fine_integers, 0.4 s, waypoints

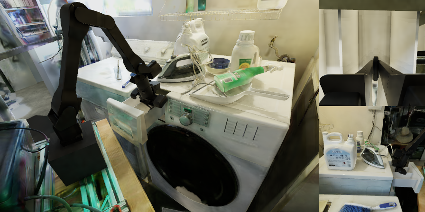R 353 109 -76, 25 11 -96, 41 -91 0, 8. Camera 97 -487 358, 37 75 -55, 87 -49 -7
35271,10881,-7579,-29922,-6488,-4091,797

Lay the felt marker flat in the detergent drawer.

35059,10896,-8569,-29940,-6483,-4095,0
